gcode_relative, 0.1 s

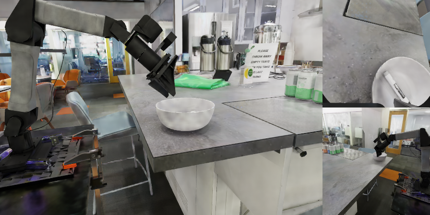R 473 -101 87, 70 -18 -69, 1 -97 26, 62. Camera 264 -696 215, 28 92 -27, 95 -30 -4

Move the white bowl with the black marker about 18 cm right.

G91 G1 X-10.8 Y1.2 Z11.6 A-0.1 B-0.2 C-0.2 S73.9
